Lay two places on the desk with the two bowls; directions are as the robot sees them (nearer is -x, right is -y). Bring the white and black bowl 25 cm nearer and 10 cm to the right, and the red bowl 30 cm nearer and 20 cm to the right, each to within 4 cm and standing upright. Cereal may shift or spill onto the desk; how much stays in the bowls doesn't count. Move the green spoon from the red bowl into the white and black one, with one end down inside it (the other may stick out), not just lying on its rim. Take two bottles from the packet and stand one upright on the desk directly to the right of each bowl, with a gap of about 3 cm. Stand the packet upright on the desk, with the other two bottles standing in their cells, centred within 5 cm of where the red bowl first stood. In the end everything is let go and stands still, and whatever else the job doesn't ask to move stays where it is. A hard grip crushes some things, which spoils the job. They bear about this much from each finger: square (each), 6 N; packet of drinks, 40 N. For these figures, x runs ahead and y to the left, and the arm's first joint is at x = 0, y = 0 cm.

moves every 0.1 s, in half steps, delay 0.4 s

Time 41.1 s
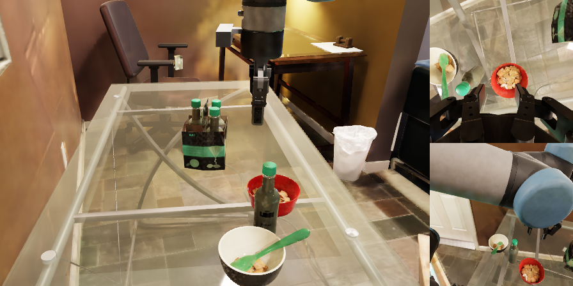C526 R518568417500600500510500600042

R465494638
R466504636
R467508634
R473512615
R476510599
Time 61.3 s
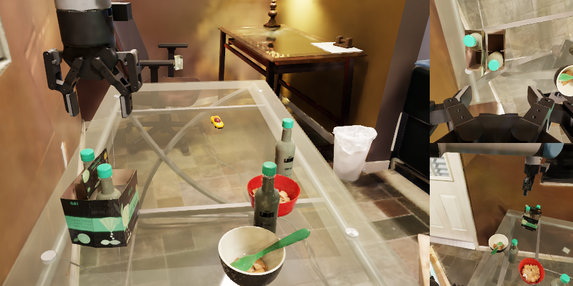C526 R452557386500600500600500493077

done
